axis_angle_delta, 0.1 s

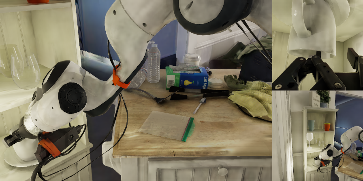R 805 196 39, 80 3 -60, -9 99 -8, 52. Camera 128 513 479, 53 -75 -40, -81 -58 0

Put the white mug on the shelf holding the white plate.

position: -5.2 -0.2 4.1; rotation: -0.54 -0.11 -0.83 0.5; gripper: 5.2
